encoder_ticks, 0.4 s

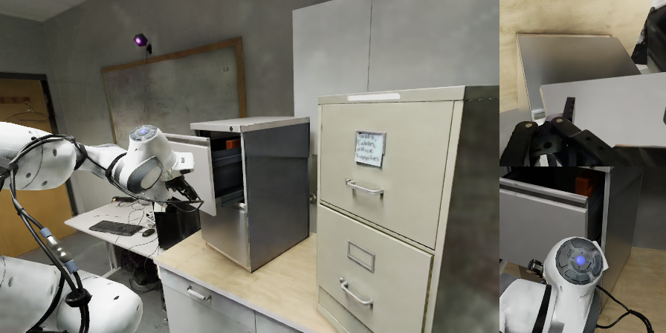R joints 8 -46 11 -157 27 151 6, 434 159 444, 59 30 -75, -1 93 36, 83. Camera -184 -539 760, 81 53 -24, 54 -84 -5
2139,1529,2174,266,2352,3761,2116,83

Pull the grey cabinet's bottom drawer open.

2168,1562,2168,253,2382,3872,2078,83
